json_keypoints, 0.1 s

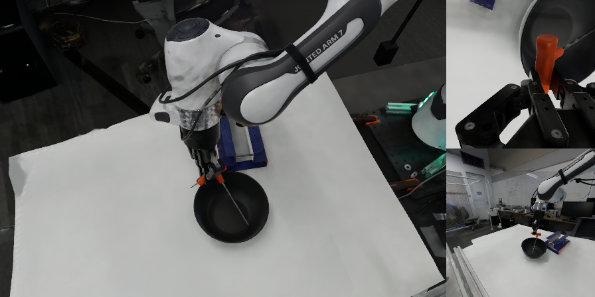R 690 68 123, 1 26 -97, -31 92 24, 19. Camera 745 427 840, -13 -50 -86, -97 25 0
{"arm": {"points": [689.1, 37.0, 239.3, 696.5, 49.9, 118.6, 684.4, 86.2, 128.2]}}

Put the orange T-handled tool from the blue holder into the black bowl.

{"arm": {"points": [682.8, 42.1, 227.4, 689.4, 63.2, 109.0, 683.3, 81.7, 113.7]}}
